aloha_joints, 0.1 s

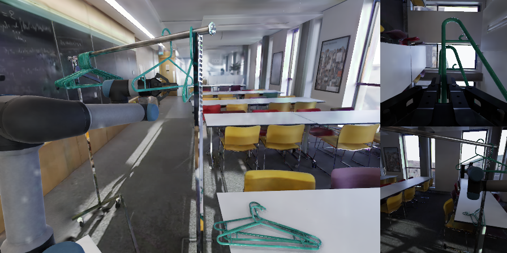R joints -151 -82 90 -188 -153 -90, 533 201 660, 83 -55 -1, 2 1 100, 9. Camera 37 -504 723, 61 74 -28, 77 -64 -3
[-2.631, -1.426, 1.579, -3.274, -2.665, -1.572, 0.10]

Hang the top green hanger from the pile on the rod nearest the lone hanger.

[-2.633, -1.415, 1.587, -3.293, -2.664, -1.564, 0.00]
